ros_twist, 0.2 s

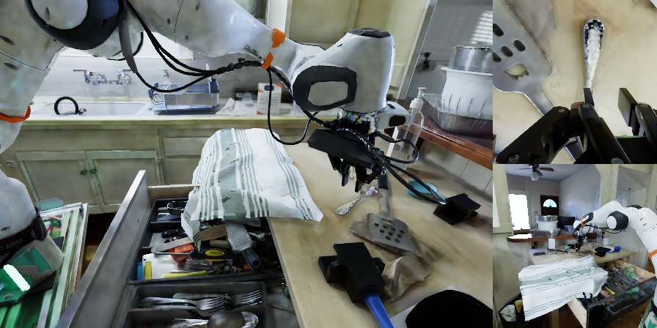R 749 -243 61, 25 6 -97, -25 97 -1, 32. Camera 271 -583 370, 41 79 -45, 89 -44 4

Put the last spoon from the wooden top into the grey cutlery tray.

twist: {linear: {x: 0.014, y: 0.002, z: -0.012}, angular: {x: 0.00, y: 0.00, z: 0.00}}
gripper: {position: 0.032}
